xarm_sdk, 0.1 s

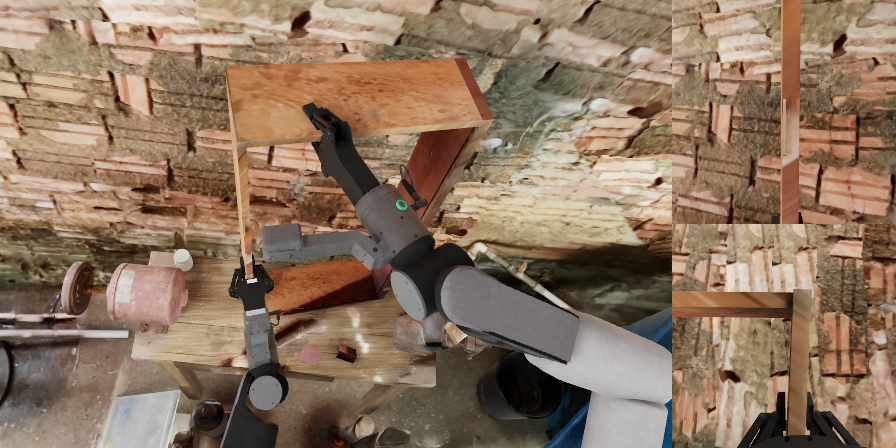R 568 126 708, 89 46 -1, 2 0 100, 15. L 567 221 264, 98 17 7, 17 -98 3, 13. Camera 158 180 1179, 47 -14 -87, -6 -99 13
right.set_servo_cartesian([567.8, 125.9, 708.4, 90.9, -0.5, 117.6])
right.set_gripper_position(183)
left.set_servo_cartesian([567.2, 221.5, 263.9, 23.8, -85.7, 166.1])
left.set_gripper_position(155)

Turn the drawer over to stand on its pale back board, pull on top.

right.set_servo_cartesian([569.5, 124.7, 706.4, 89.8, -0.4, 116.9])
right.set_gripper_position(0)
left.set_servo_cartesian([567.8, 211.1, 255.2, 31.2, -86.1, 157.3])
left.set_gripper_position(0)
